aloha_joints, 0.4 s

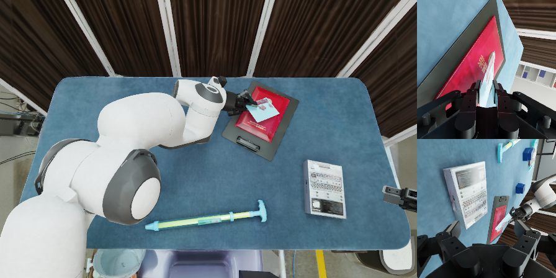R joints -39 20 -23 -123 49 95 63, 350 -544 166, 38 73 -57, 11 58 81, 84. L joints -11 60 -18 -78 -76 144 -21, 693 -180 56, 17 -85 -51, 28 -45 85, 19. Camera 223 -23 831, 38 1 -92, 5 -100 1
[-0.200, 1.043, -0.310, -1.361, -1.335, 2.508, -0.364, 0.22, -0.686, 0.347, -0.399, -2.145, 0.861, 1.662, 1.099, 0.99]

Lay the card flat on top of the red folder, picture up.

[-0.303, 0.966, -0.172, -1.420, -1.160, 2.506, -0.691, 0.47, -0.686, 0.347, -0.399, -2.145, 0.861, 1.662, 1.099, 0.99]
